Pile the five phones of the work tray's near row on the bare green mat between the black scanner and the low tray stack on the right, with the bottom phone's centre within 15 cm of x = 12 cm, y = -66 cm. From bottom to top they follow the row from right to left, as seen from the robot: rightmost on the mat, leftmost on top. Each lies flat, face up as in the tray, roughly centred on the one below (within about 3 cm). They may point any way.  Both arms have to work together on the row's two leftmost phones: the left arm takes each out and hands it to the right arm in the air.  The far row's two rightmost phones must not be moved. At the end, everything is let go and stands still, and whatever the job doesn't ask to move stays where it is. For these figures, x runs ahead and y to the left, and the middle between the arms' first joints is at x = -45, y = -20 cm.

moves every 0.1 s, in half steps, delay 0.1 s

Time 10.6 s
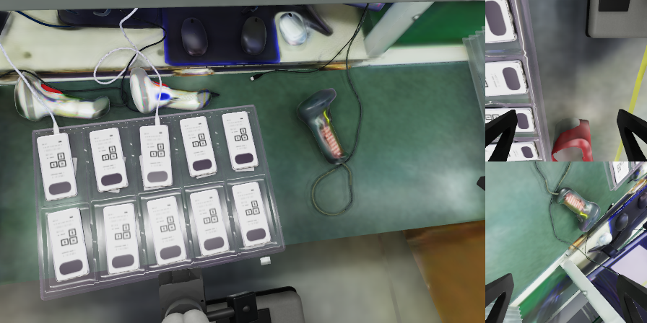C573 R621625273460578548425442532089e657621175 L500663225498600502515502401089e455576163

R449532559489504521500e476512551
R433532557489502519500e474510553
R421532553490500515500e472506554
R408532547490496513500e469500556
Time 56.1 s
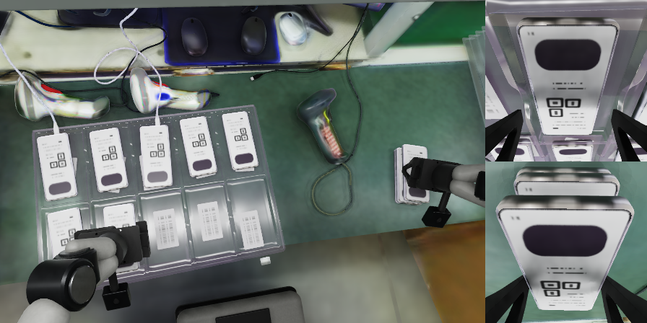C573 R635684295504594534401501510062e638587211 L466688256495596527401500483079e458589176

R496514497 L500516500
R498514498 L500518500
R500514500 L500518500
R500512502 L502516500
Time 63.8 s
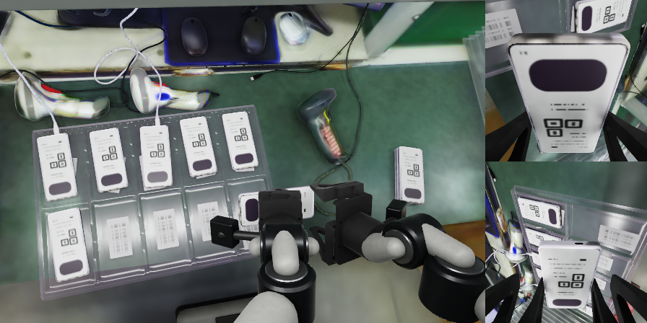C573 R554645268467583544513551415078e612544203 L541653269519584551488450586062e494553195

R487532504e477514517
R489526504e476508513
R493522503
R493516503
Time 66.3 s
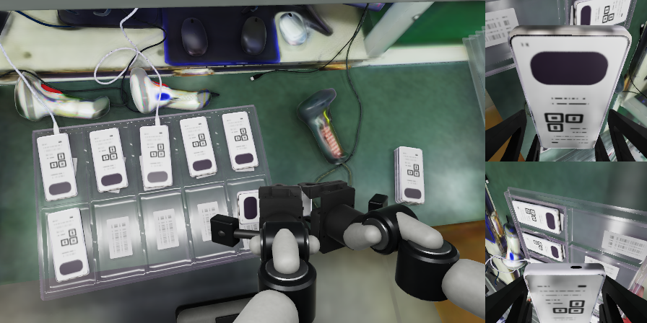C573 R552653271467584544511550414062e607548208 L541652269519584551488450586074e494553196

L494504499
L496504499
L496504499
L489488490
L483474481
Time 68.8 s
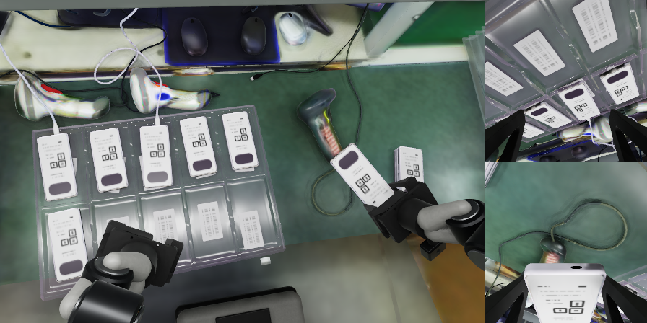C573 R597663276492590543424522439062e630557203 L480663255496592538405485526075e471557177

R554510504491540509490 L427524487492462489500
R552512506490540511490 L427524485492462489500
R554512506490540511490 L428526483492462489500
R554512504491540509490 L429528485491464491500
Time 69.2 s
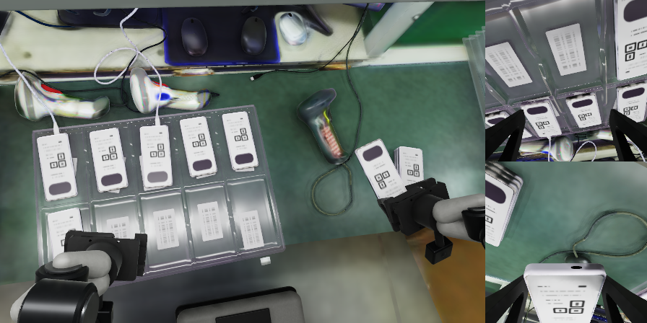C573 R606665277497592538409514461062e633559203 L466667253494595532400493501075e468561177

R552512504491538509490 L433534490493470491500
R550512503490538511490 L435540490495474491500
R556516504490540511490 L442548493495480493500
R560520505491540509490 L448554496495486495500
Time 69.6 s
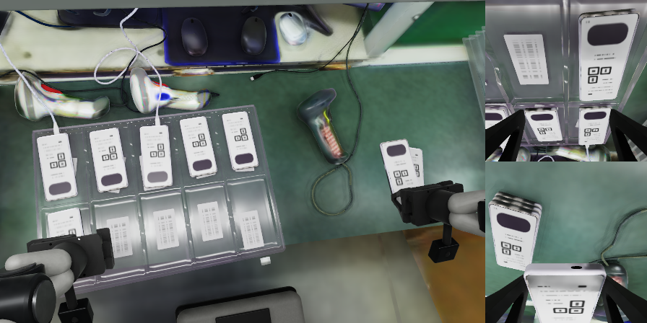C573 R616667278501594533401506485062e635562203 L451672252492596528402498480075e467567179

R538514504493524505490 L476536498497494495500
R532518505495516505490 L486534500
R529522508495516507490 L479534505
R537524510495518505490 L473538506
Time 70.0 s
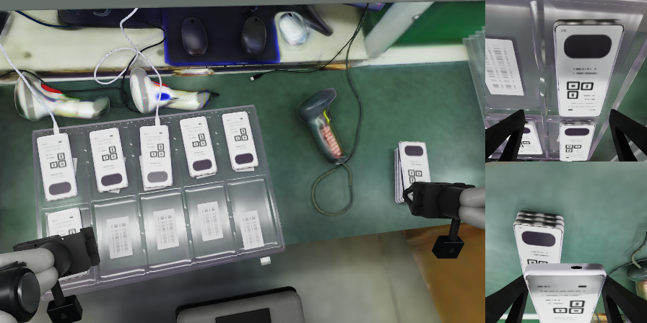C573 R625670279504596529400503502062e636565204 L444679252493596526403500475075e467573183

R516518500495510505490 L486528498
R501514504499504506490 L498512500
R501514510 L501500504
R509516509 L499498504
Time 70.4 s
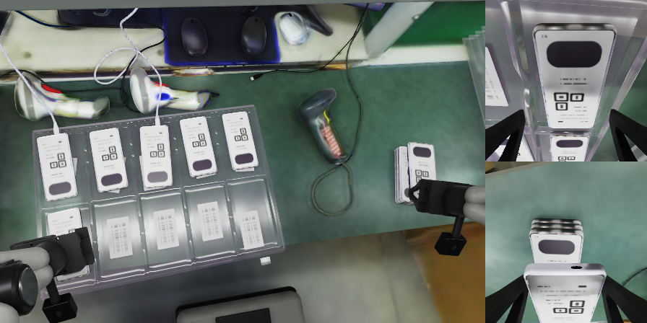C573 R630674279504596526400502509062e636568206 L442684252493597525403500475075e467577185

R509514507500502502490
R505510507
R503506509
R503508507
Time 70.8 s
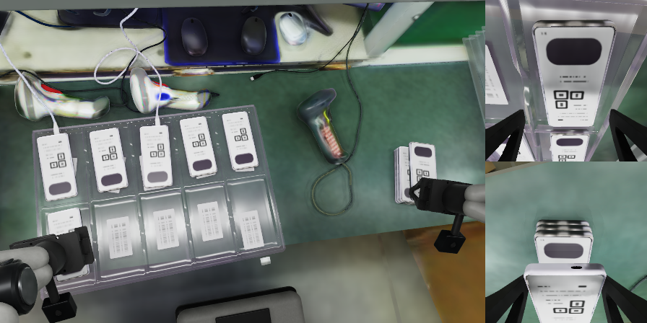C573 R632676280504596526401502510062e636570207 L442683252493597525403500475075e467577185

R503508507
R503508507499500504490
R499504504
Le493504495
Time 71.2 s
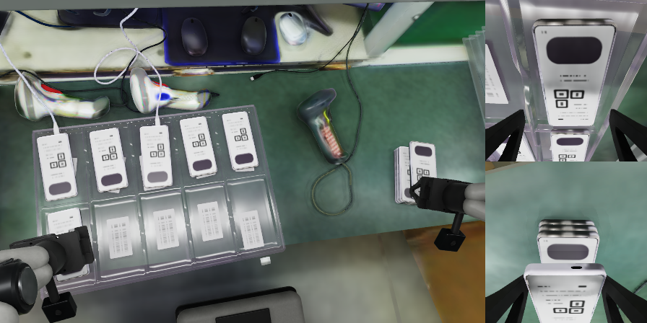C573 R634678281504596526401501511062e635572208 L442683252493596525403500475075e467577185

R496500501 Le493504495
R496500501 L501504494
L494506489
L497500495
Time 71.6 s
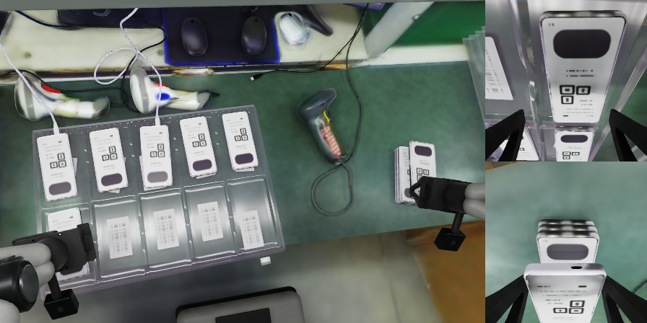C573 R633678281503596526401500510062e635572208 L443683253494596526403501476075e467578185

hold
hold
hold
hold
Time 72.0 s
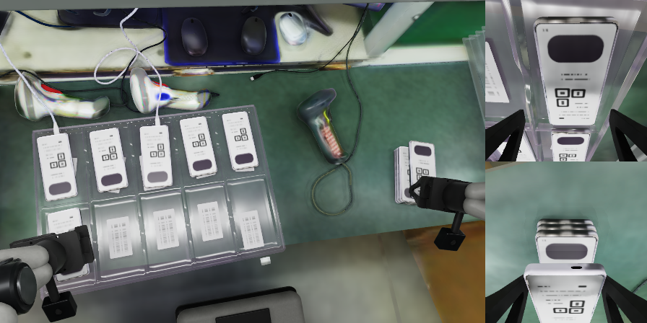C573 R633678282503596526401500510062e635572208 L442683252494596526403501475075e467578185

hold
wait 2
R500504500 L498504500
R500508498 L498510500
R500510498 L496514497
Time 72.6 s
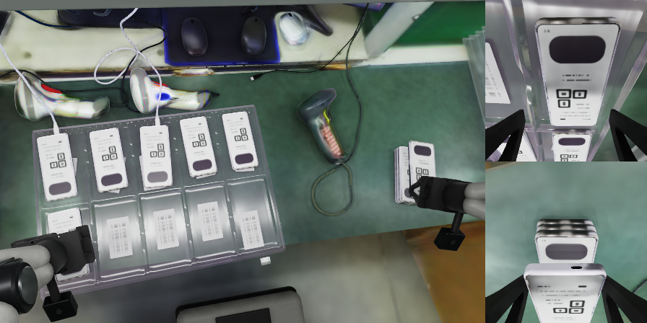C573 R633678281503597526401500510062e635572208 L442684252494597525403501475075e467578185

R500512500 L496512499
R500510502 L494510501
R500510502 L497508506
R499508504 L501510508
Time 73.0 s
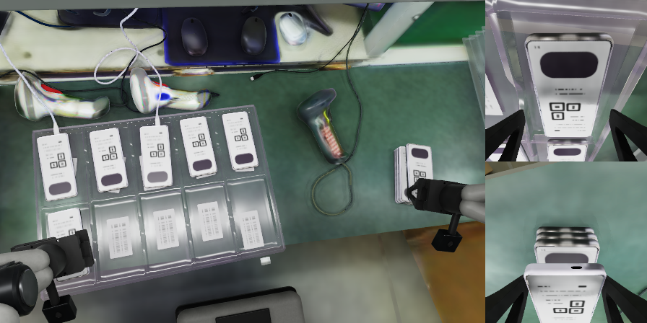C573 R633680281503597525401500510062e635574209 L441686250493597524403500475075e466580185

R501508504 L501510508
R501508504 L499510508
R500510502 L499510506
R500510502 L501512508
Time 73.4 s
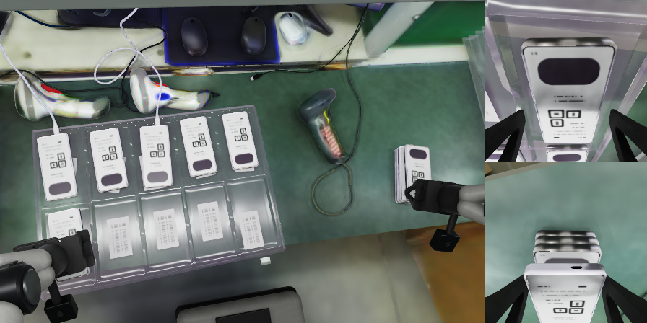C573 R633682281503597525401500510062e635575209 L441689250493597524403499475075e467581186

R500510502 L503512509
R499510504 L503510509
R499508504 L501510508
R499508504 L499510508
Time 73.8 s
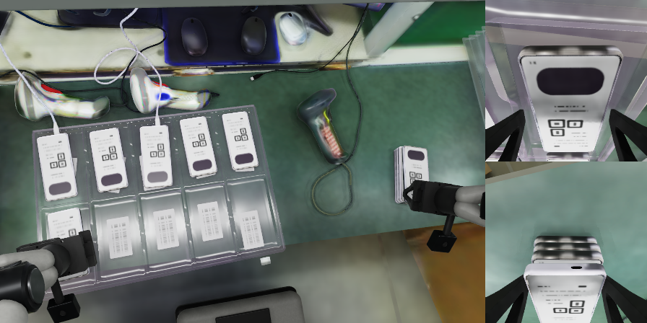C573 R633684281503597525401500510062e634576210 L441691250493597524403500475075e467583186

R499504504 L501506508
R501502504 L503502507
R499500504 L501498508e495502495
R501500504 L499496508
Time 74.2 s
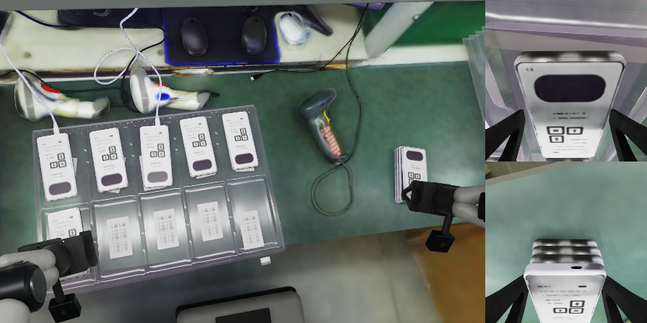C573 R633685281503597525401500510062e634577210 L441692251493597524403500475075e467584187

R499498504
L497502495
hold
L499498504
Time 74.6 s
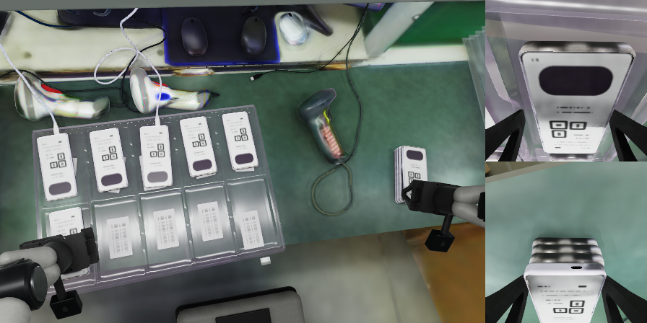C573 R633685281503597526401500510062e634577210 L442692252494596526403501475075e467584186

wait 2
R502500500
L496500499500502500500
R500502500500500498515 L496500499500502500460
R500502500500500498515 L496498499500502500460
R502502500500500500514 L500500500500502500460
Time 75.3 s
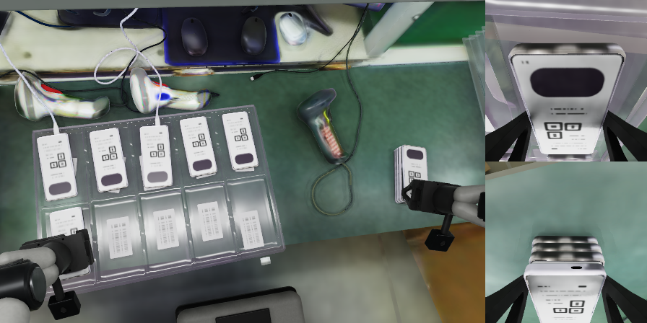C573 R633685281503596526401500510067e634577210 L441692252494596525403500476062e467585186

L500500500500500500460
R498502498 L500498502500500500460
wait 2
R498480498 L501478494
R498458498 L504456486
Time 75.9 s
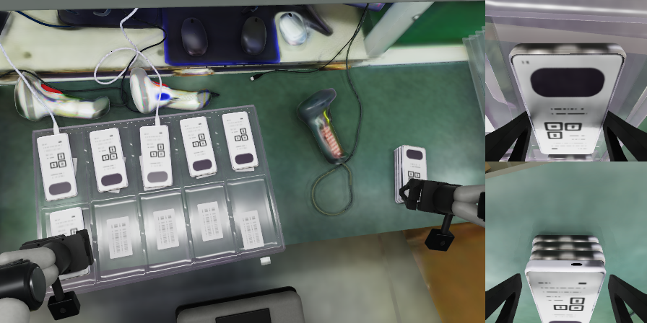C573 R633685281503596526401500510075e634576210 L441692251494597525403500477062e466583186

R488430498502492498500 L509424493502504502490
R486410502505488495500 L509404509505506505490
R468426497507476493500 L531416521507516507490
R456444497511468492500 L549440522507524507490
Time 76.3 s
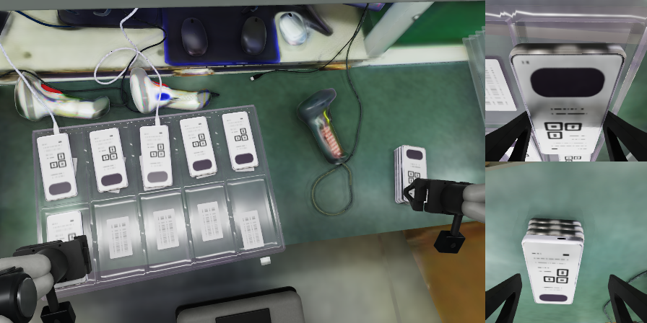C573 R629674280502596527400501503075e635569207 L444680249494597526402499481062e465575181

R449466490512464490500 L562464517507530509490
R447468492511464492500 L568476518508532511490
R446468496511464492500 L569474524510534512490
R446468496511462492500 L569470526511534510490
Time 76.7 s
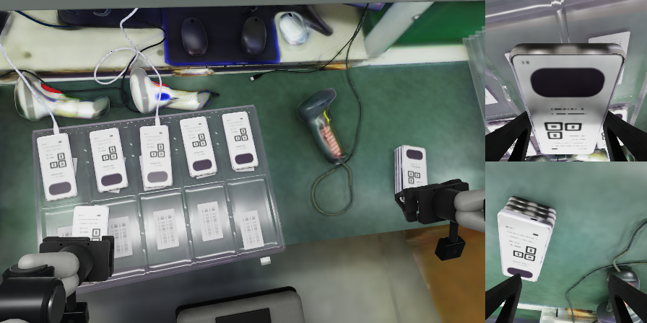C573 R619668278501594533403508478075e635563204 L456674251494595530400494501062e465568178

R442470493511462492500 L567472526511534510490
R438472493509462491500 L573472527511534510490
R436470495509462491500 L575474525511534510490
R438470495511462492500 L573474525511534510490
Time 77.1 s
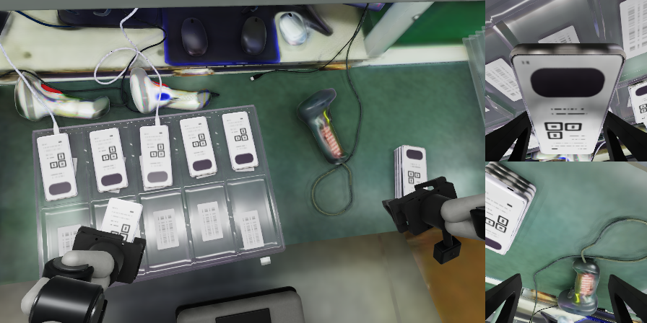C573 R608664276497592539412516455075e633558202 L469671254496593535403487522062e467564178

R438472493511462494500 L573474523511534510490
R439474491511462494500 L575474523511534510490
R441472491511462492500 L575474523511534510490
R439472491509462491500 L575474523511534510490
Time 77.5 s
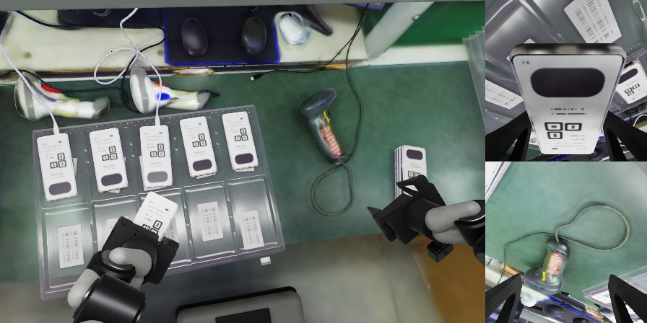C573 R596660274492590544428525435075e630555202 L483667257498591541412479543062e470562180

R436472493509462491500 L576474521510534512490
R437472491509460491500 L576474521511534510490
R439474489509460491500 L578474522509536509490
R441474489511462492500e488488498 L576476519509536509490
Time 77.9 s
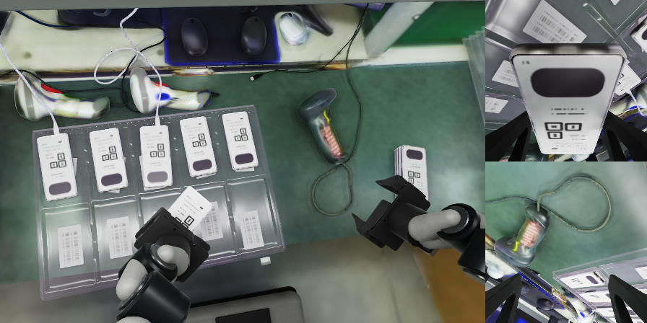C573 R584655273485588546449533421075e627552202 L496664260501589546425470560062e474559183

R439474489511462492500e488490500 L578476518509536509490
R437474487509462493500 L581478516509534509490
R439472491509462491500 L580476518509534509490
R435470490509462491500 L581476516507536509490
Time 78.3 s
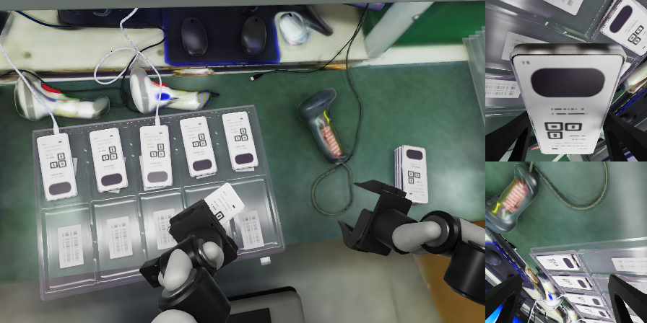C573 R573652270479586547473541413075e624550203 L510660264506587549443462573062e479557187

R435472488509462491505 L579478514507536509490
R437474489509460491505 L577478515509534509490
R443476488509464493500 L573478513507532507490
R453480489507470493500 L565480510505528505490
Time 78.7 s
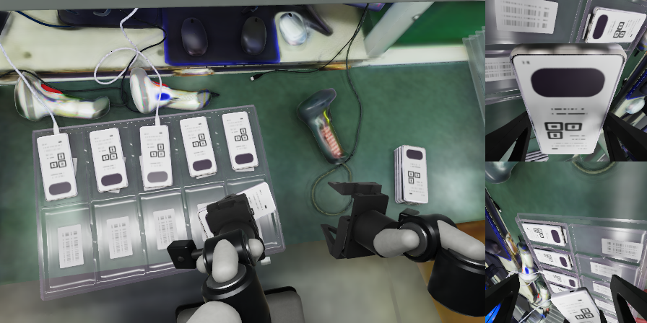C573 R561647269471584545499547412078e618547203 L523657266511585551463456582062e485556191

R465484491507476493500e460476494 L551482510505524505490
R481490495505486497500e463478490 L531488507504514503490e537478508
R493490503 L525488508504512503490e540476506
R501488510 L523486509505510505490
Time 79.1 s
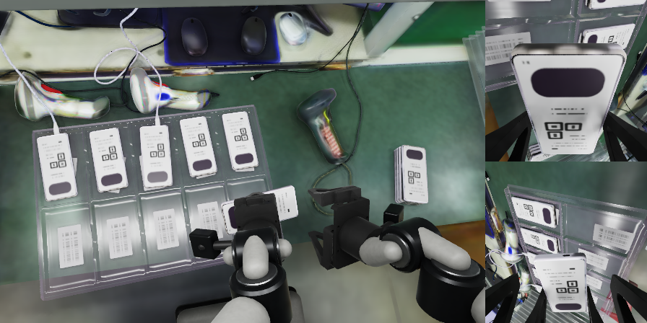C573 R554646265467584543513549414078e612544203 L532656267516585550476454585062e490554194

R507494507 L529486510506512503490
R505494505 L527488508504510501490
R505496505e487490494 L521488509504508501490
R501496504e486492496 L517488509504508501490e526484502
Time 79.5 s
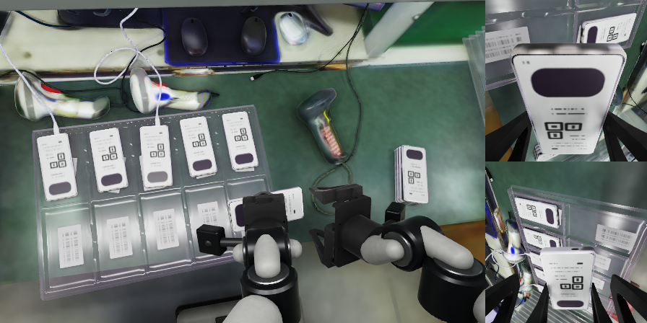C573 R554645266467584543513549414078e612544203 L535655267516585550482452586062e494552194

R500498502 L519486509504508501490e530482500
R496498499 L519486507504508503490
L516490504502506502490
L512494504
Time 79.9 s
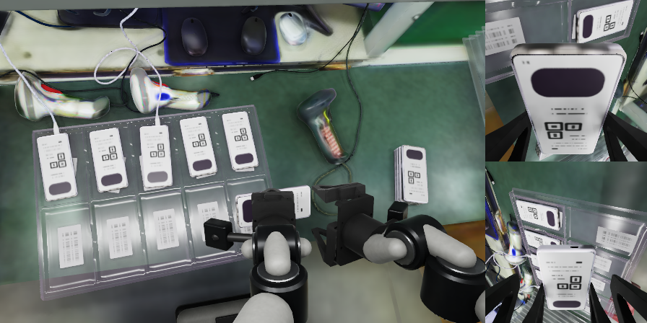C573 R555645267468584544513549414078e611543202 L538654268518584551486451586062e497551195

L505494505
L501494504
L502494502
L504494503
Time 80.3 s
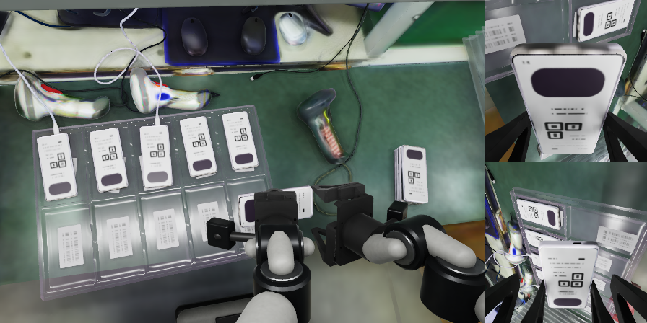C573 R555645267468584544513550414078e610543202 L539654269518584551487451586062e498551195

L504494503
hold
hold
hold
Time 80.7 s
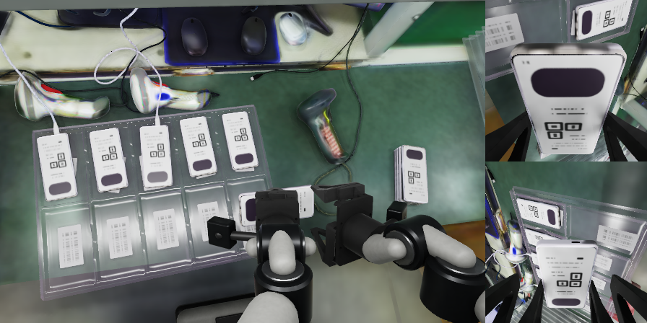C573 R555645267467584544513550414078e610543202 L539653269518584551487450586062e498550195

hold
R495512505
R490522511
R490528513498500502500
R493534507
R491530505
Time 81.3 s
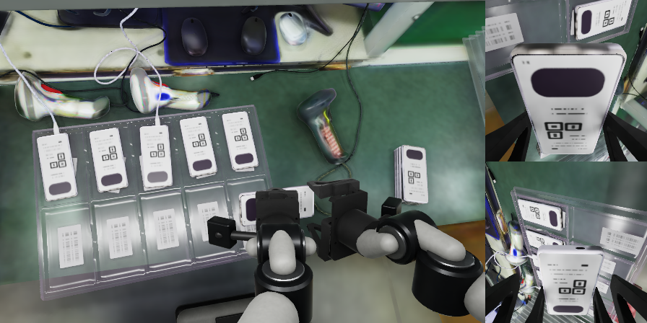C573 R554647269467584544513550414078e609544204 L539653269518584551487450586062e498550195

R491518503
R493516503
R497516506
R497518506
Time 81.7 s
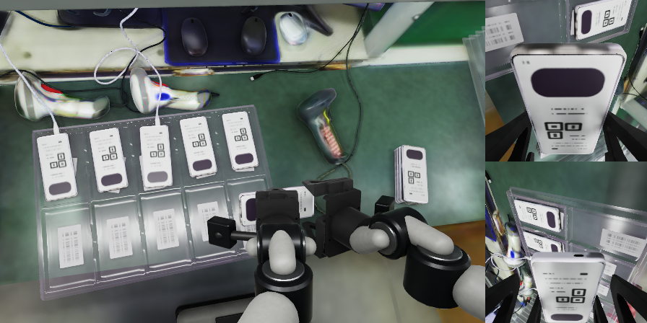C573 R553650270467584544512550414078e608546206 L539653269518584551487450586062e498550195

R495520503
R495518503
R496514501
R496510501
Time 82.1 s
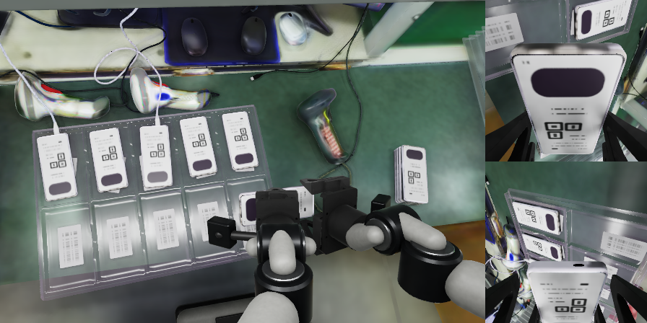C573 R552652271467584544512549414078e607548208 L539653269518584551487450586062e498550195

R498508502500498502460
R498508502498498502460
R500508500498500500460e491502503
R502506502500500500460e492500501
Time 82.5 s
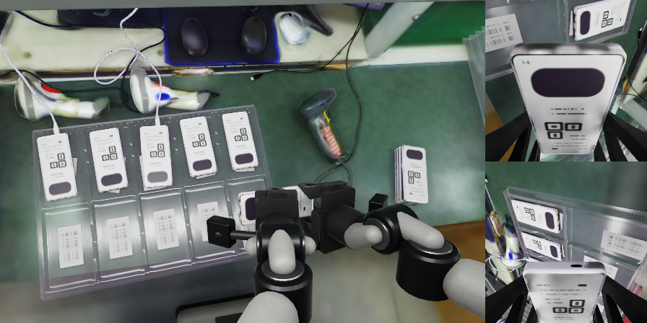C573 R551653271466584543512549414062e607549208 L539653269518584552487450586062e498550195

R502506498498500500460 L503502496
R506504501500500498460
R506504501
R506504501
R506504501
R506504501
R506504501
R506504501
R506504501
R506502501
R504502501 L502500500500500498515
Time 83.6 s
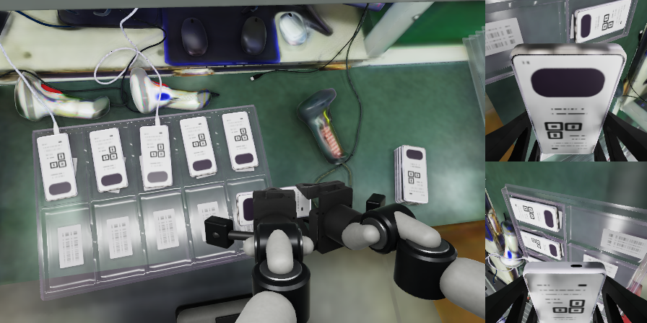C573 R551653271466584543512549414062e606549208 L538653269518584551487450586062e498550195

R504502501 L502500500500500498515
R504502501 L504500499500502498514
L492504499
L492504501
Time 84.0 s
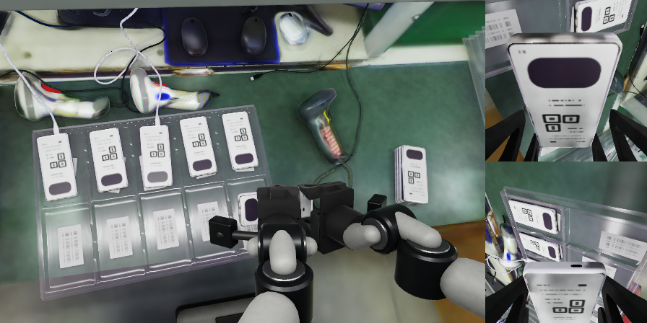C573 R552654271466584543512549414062e606549208 L540653269520584551487450586075e498550195

L494502501
L496502501
L489490492
L484478485
R518500505 L471464479
R533502507 L465454477
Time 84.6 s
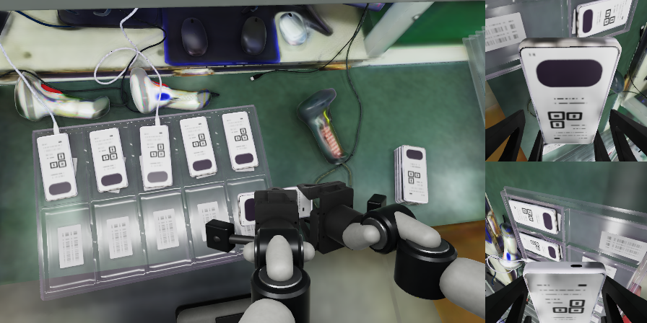C573 R552654271466584543513549414062e606549208 L538651267520584551488450586075e497548193

R557506511498508502490 L451460477
R573506513495518503490 L444468480
R573510511493528509490 L438476481
R566514506488536510490 L438478481
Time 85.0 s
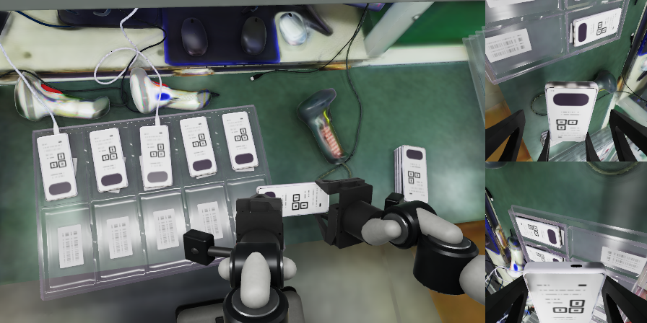C573 R562654273469584545506549413062e611549207 L529644262520584551488450586075e493543185

R559516501488538510490 L463484490e495486477
R555518500488540510490e549520497 L488492498e505490491
R551516499490540511490e553522496 L506496503
R549518495488540512490 L504498501
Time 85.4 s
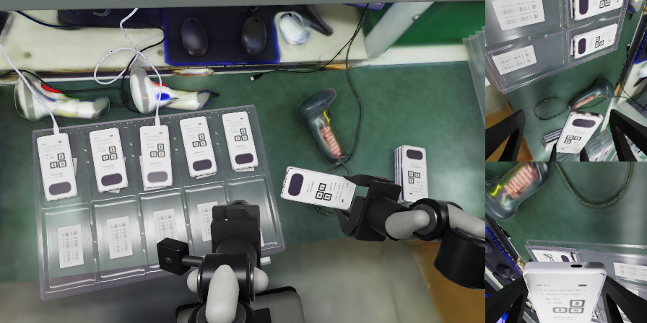C573 R574655276476585547480543412062e618550206 L522643260519584551488450586075e491541180

R550522491486538510490 L502496502
R547516499488538510490 L502494502
R544512501490538511490
R548514501490538511490e535520493
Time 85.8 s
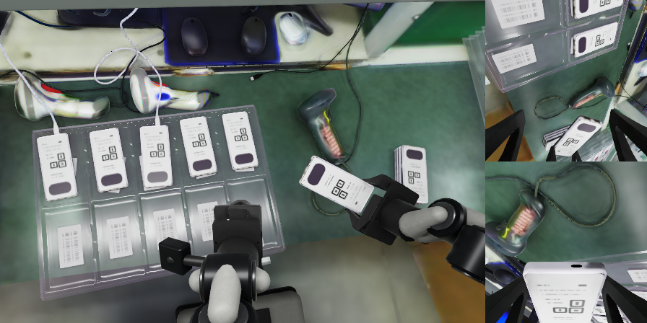C573 R583658275482587546456535417062e624553205 L523643260519584551488450586075e491540180

R552514504490540511490e535520493
R552516502490540511490
R555518498489540508490
R552514502491540509490
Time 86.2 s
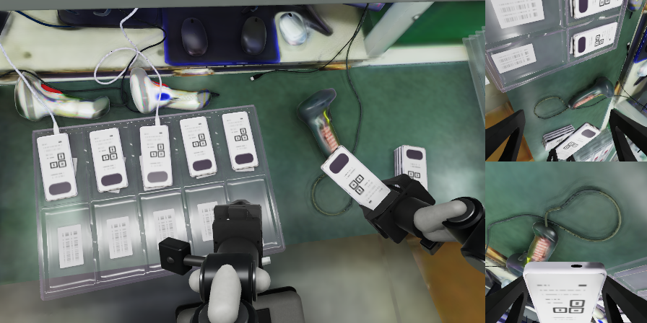C573 R592660276489589544433526430062e629555203 L523643260519584551488450586075e491540180

R550514503490540511490
R550516501490540511490
R552516502491540509490
R550516501491538509490
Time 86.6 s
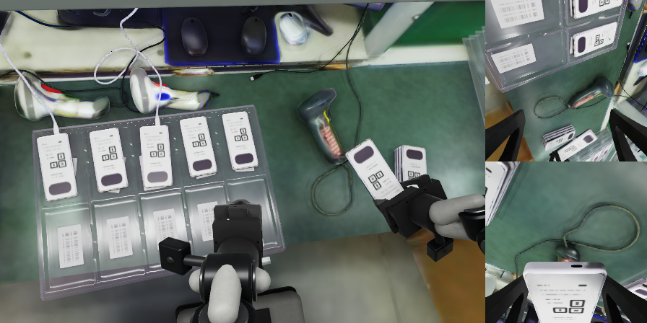C573 R602662277495591541416518449062e632557203 L523642260519584551488450586075e491540180

R550514501490538511490
R552514502490540511490
R553516500489540508490
R551516499489540508490
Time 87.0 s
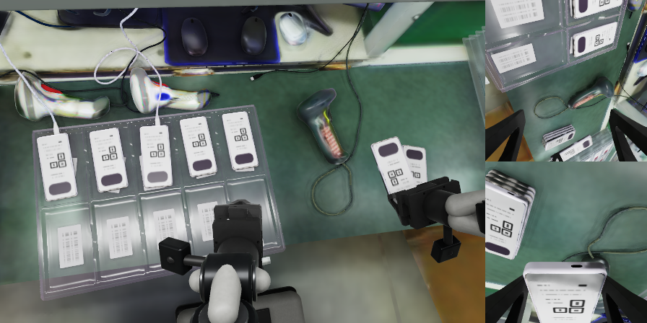C573 R612663278499593536404510472062e634559202 L523642260519584551488450586075e491540180

R552520502491538509490
R558522503491538509490
R558530503491534509490
R548534503493526507490
